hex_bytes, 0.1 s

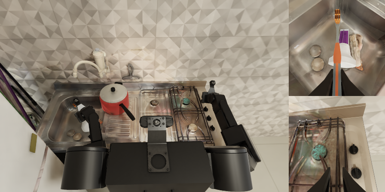R 392 822 778, -10 66 74, 99 14 1, 19. L -393 874 671, -46 75 48, 71 -1 70, 12. Camera 1092, 0 72 69, 100 0 0

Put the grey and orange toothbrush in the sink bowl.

800800800800800800CC57EE7EE86B7BE7FC816FFF
